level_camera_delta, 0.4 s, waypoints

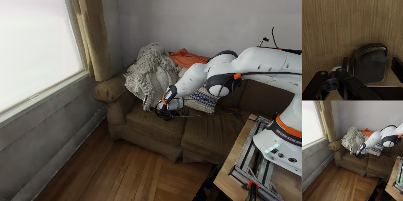R 198 783 787, 3 100 8, -94 0 35, 72. Camera 795, 4 60 80, 100 -6 0

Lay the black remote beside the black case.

R535460490491503503501
